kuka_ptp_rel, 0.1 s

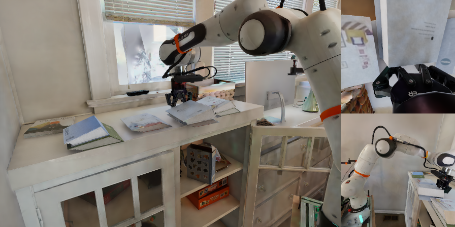R joints -12 28 -13 -80 8 103 4, 628 -245 20, -8 6 -100, 51 86 2, 54. Camera 127 547 277, 55 -79 -27, -82 -57 -3

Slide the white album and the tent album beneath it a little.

PTP_REL {A1 0.71, A2 0.86, A3 -0.41, A4 1.31, A5 -1.56, A6 0.54, A7 0.91}
GRIP(43.2)
